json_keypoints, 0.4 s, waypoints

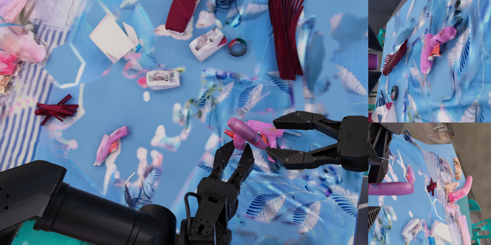R 426 -28 247, 14 92 -37, 92 -26 -29, 59. L 416 47 159, 79 -26 -55, 24 96 -11, 28. Camera 310 2 852, 23 25 -94, 5 -97 -24
{"right": {"points": [409.1, -138.5, 291.9, 389.4, -18.1, 258.6, 462.3, -38.7, 235.5]}, "left": {"points": [321.2, 78.4, 225.5, 421.9, 70.2, 156.4, 410.1, 23.7, 161.7]}}

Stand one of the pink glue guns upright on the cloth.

{"right": {"points": [420.2, -95.5, 268.9, 402.6, 25.5, 237.4, 474.4, 4.6, 214.3]}, "left": {"points": [321.2, 78.4, 225.7, 420.0, 62.6, 157.4, 412.0, 31.0, 161.0]}}
